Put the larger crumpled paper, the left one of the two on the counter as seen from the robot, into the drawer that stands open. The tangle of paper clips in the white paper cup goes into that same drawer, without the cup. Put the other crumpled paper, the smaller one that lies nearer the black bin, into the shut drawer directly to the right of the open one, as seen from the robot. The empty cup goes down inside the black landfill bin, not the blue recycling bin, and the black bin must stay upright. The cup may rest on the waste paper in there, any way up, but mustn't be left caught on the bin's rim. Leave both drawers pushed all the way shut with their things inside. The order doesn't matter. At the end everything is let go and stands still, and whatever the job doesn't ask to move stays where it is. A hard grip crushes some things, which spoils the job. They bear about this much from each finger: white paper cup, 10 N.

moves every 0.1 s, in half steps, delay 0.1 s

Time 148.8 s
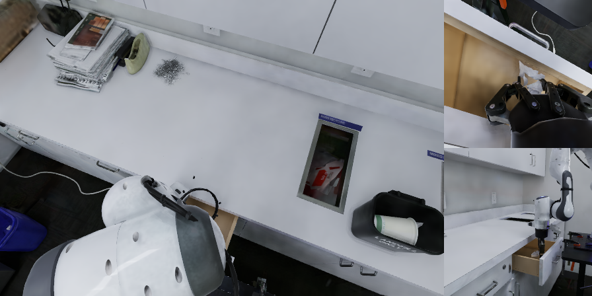C565 R451745293501600498400501493052e469580251

R487540523504504500490
R487538523504504502490
R487536523504504502490
R487536523506504503490
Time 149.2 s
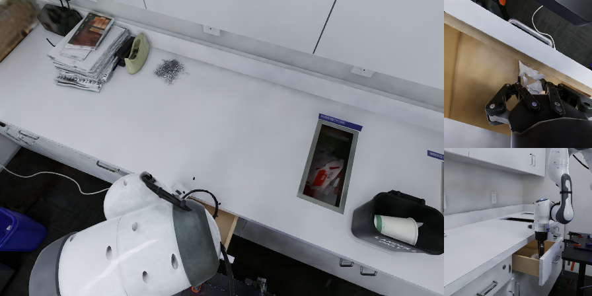C565 R451748293502600498400501493052e468583253

R490532521506504503490
R490526521504504500490
R490522521504504500490
R488518521504504500490
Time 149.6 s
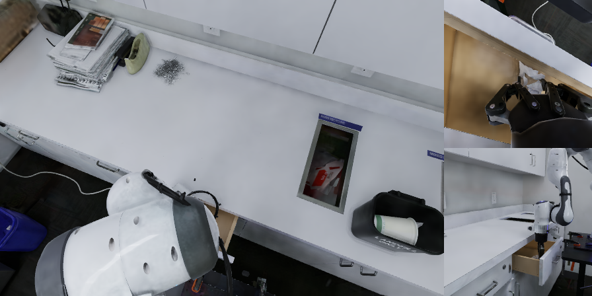C565 R451751293501600498400501493052e467585255

R488516519504504500490
R488516519504504500490
R490514515
R493512511
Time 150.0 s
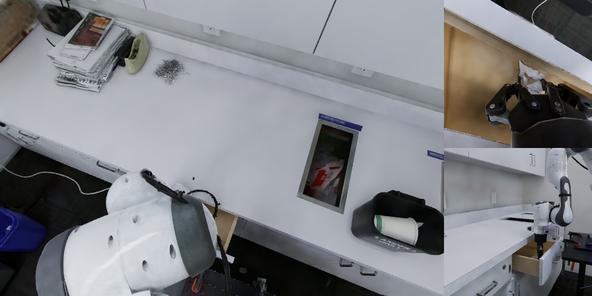C565 R450752295501600499400501495052e467586256

R497508506
hold
hold
R500496500
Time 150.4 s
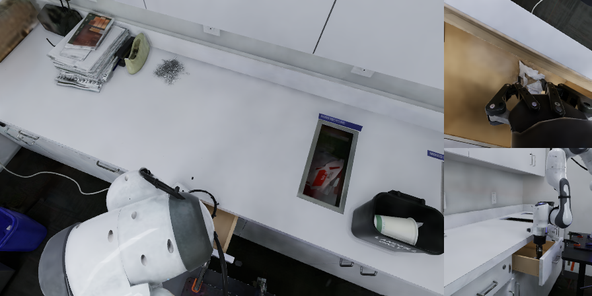C565 R450753296501600500400501495052e466587257

R500494498
R500496498
R500496498
R500496498
R500496498
R500496498
R500496498
R500496498
R500496498
R500496498
R500496498
R500496498
R500496496
R500498496
R502498496
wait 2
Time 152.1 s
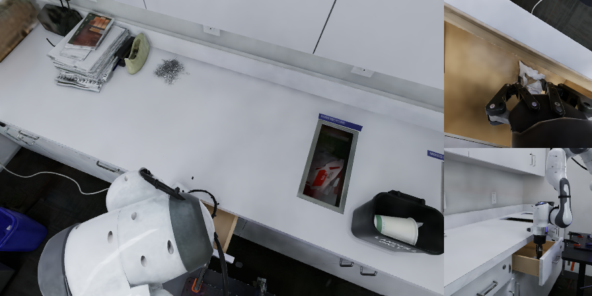C565 R450753296501600500400501495051e466587257

hold
hold
R500498500500500500520
R500496500500500500520
R500478500500500500520
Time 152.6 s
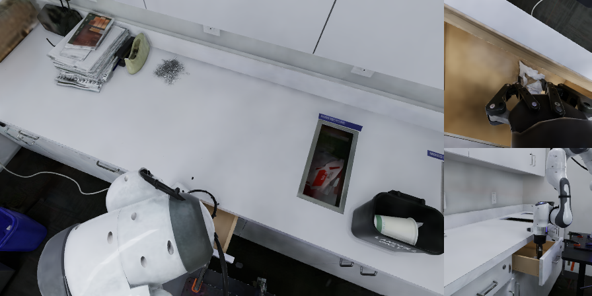C565 R450753296501600500400501495055e466587256

R500462500500500500513
R500422498
R500386496
R501358494
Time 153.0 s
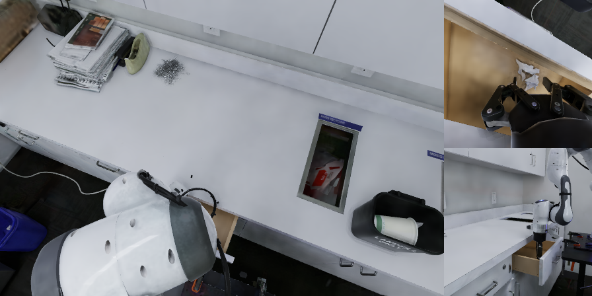C565 R449746297501600500400501495071e469581251

R505344493
R507340491
R510342487
R481390474502508498460
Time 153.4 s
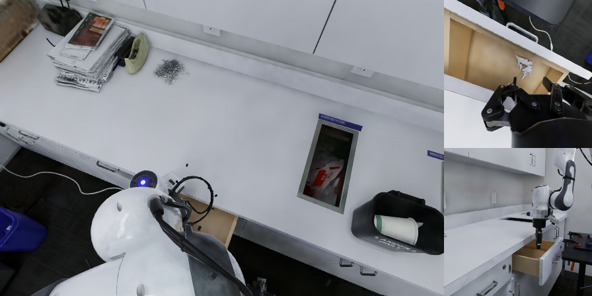C565 R449723298501600500400501496071e475568236

R452438460507516495460
R426482447509524495460
R431504454507520495460
R426512459507522495460
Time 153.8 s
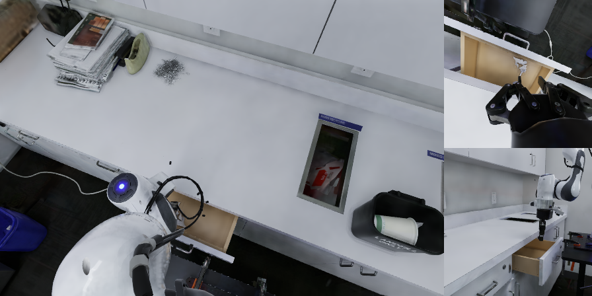C565 R443715293504600504400504504045e475562225

R425512467511526495460
R417512468513528493469
R430512476509522495478
R427514473509524495488
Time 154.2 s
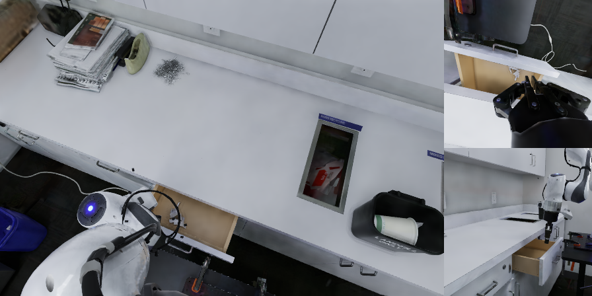C565 R432716286509599509402507516008e471562223

R426516477509526493500
R416518476511530491500
R425518483509522491500
R431542488509520489500
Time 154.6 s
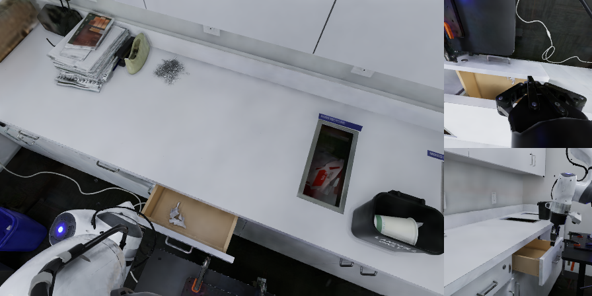C565 R423716280513598513405509529000e467563222

R436564493510522487500
R448568498507518489500
R461586508507512489500
R476600517507508489500
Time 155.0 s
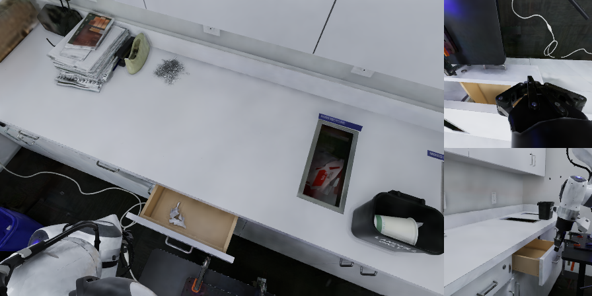C565 R416721276519597517408511539000e460566225

R485612522508506487500
R488598521503504488500
R487600525505502489500
R488600533507500489500
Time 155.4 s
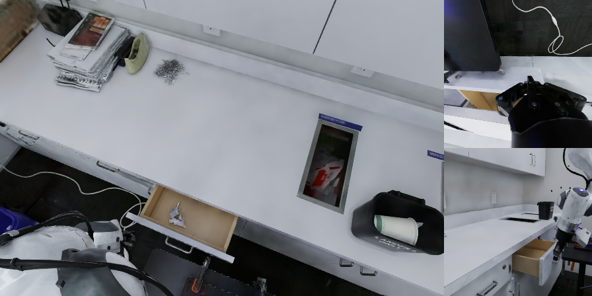C565 R416733277525595519410515542000e451573232

R493584540507500489500
R497570544505500491500
R498556548505500493500
R500546550507500493500
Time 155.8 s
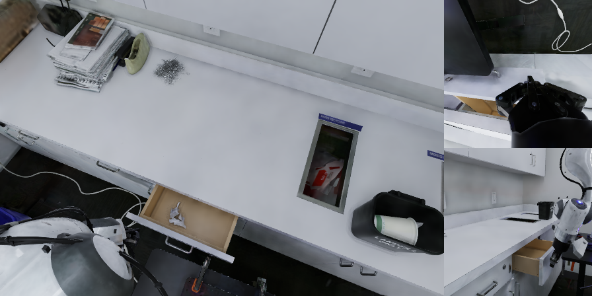C565 R417742281529593522412517543000e444580236

R506540555509500491500
R509538557509500489500
R517536576514500485500
R527536598516502482500
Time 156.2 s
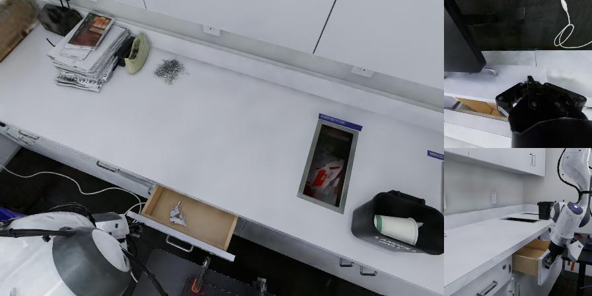C565 R419745287532592525412518545000e442584239

R522532587514502483500
R527532596518502482500e456556515
R529530598520502480500e452560515
R530530604523502478500
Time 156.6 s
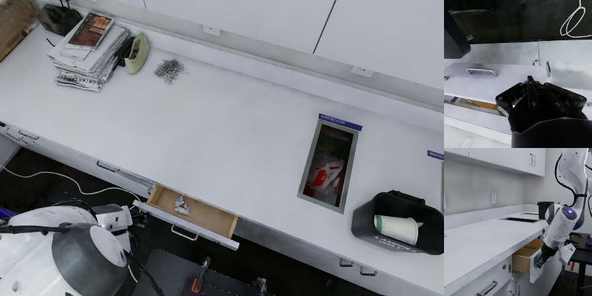C565 R424746299539587531415521548000e439588241

R524528587520502482500
R526530592520502482500
R528528592520502480500
R526528592520500480500
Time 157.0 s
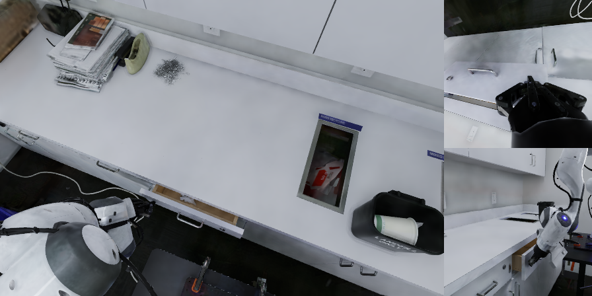C565 R428747310546580538418522552000e435593242

R524528587518500482500
R517528566514500485500
R512526556509498489500
R509524547505498493500
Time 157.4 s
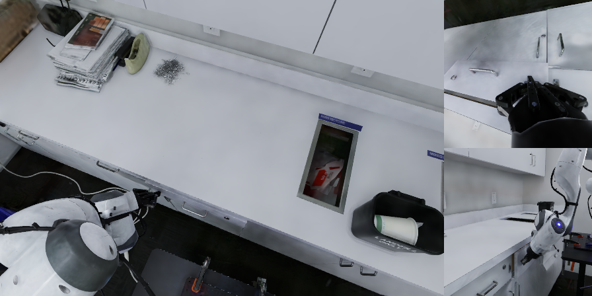C565 R432747319551575542420523555000e433597243

R505522541503496494500
R506522539503496494500
R504522533500496496500
R502522532
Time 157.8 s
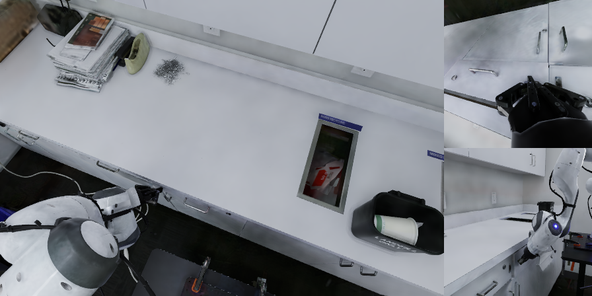C565 R433747323552573544420523556000e432599244

R504522533
R502522532
R504522535498496496500
R504522537498494496500
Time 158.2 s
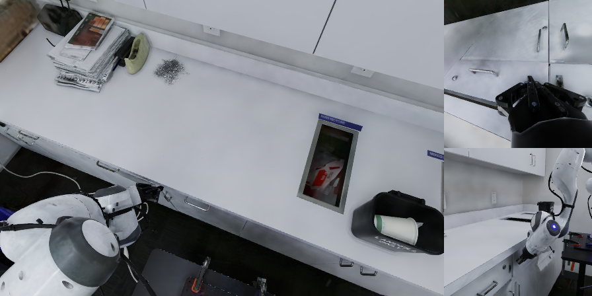C565 R434747324552573544421523557000e432600245

R504522533496494496500
R503522529496494496500
R499522524496494496500
R499522524496494496500
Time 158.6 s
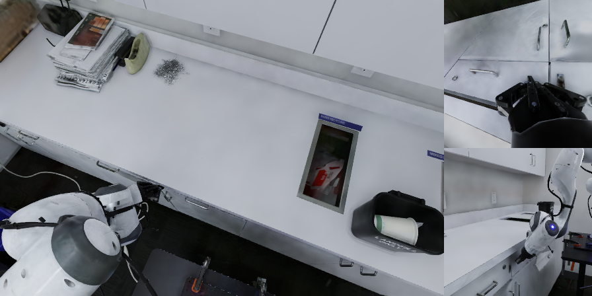C565 R434747326553573544421522557000e432600245

R499522524496494496500
R499522524496494496500
R499522524496494496500
R499522524496494496500
R499522524496494496500
R488512499492494499500
R477502471488494501500
R469494452484494502500
R461476423477494503540
R459458401473496507540
R467428402469498506540
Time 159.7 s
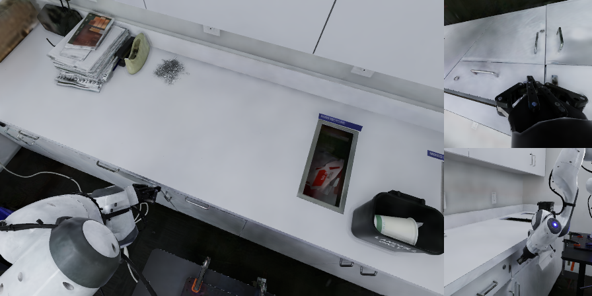C565 R430746321550575543419523555007e434597244

R476402413465498508540
R486382426463498510540
R491372435462498512540
R500406450471498509540
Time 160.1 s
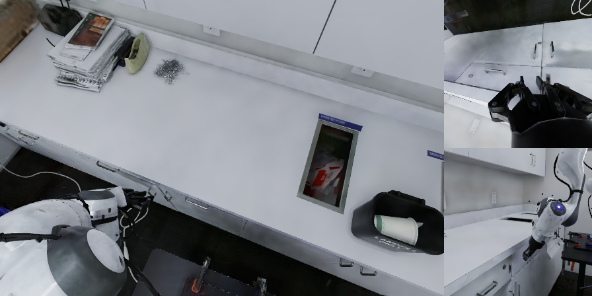C565 R425730311546583531418526552047e442583238

R503448460479496504540
R504486466484496500533
R501512470486496498524
R497518475488498499515
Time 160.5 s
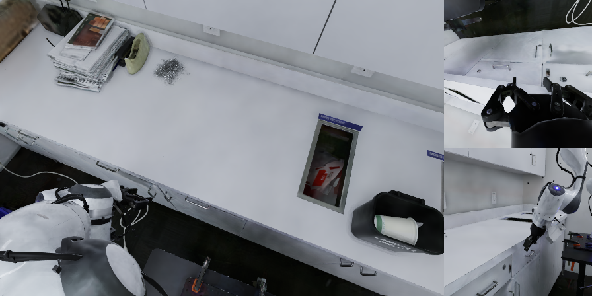C565 R425721309544585528417526550077e449576234

R496516481488498499506
R495512489492498499500
R496510496
R498508502
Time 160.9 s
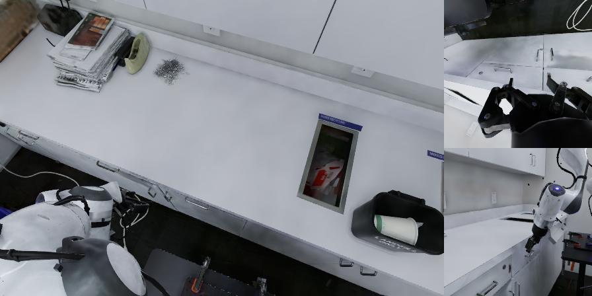C565 R425722306544586524417529548088e449576235

R498506504
R495504506
R495502506
R495500506
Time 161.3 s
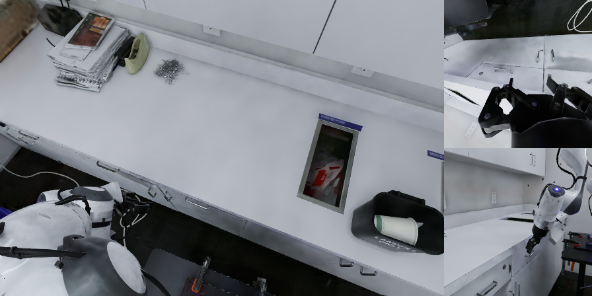C565 R425723306544586524417529548088e449576235

R496500504
hold
hold
hold
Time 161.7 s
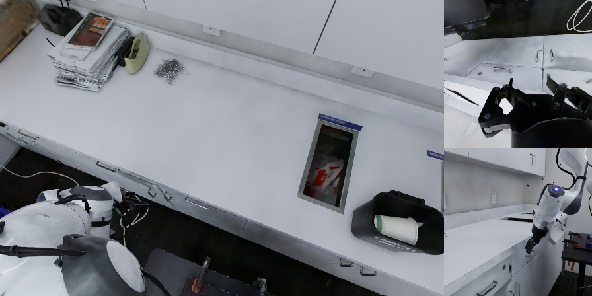C565 R425723306544586524417529548088e449576235

hold
hold
hold
hold
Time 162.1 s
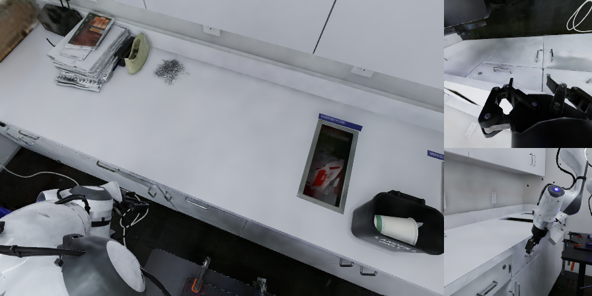C565 R425723306544586524417529548088e449576235

hold
hold
hold
hold
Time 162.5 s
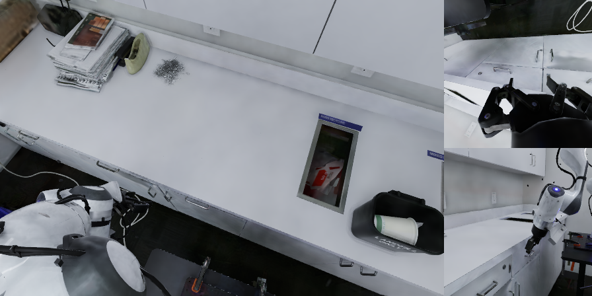C565 R425723306544586524417529548088e449576235

hold
hold
hold
hold
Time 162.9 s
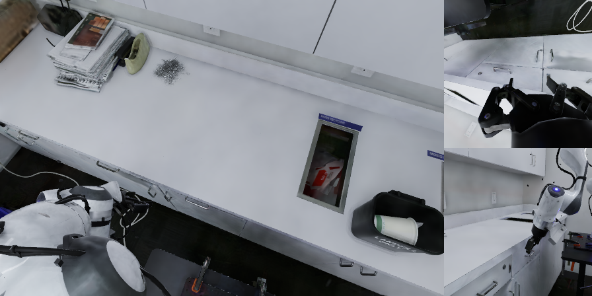C565 R425723306544586524417529548088e449576235

done
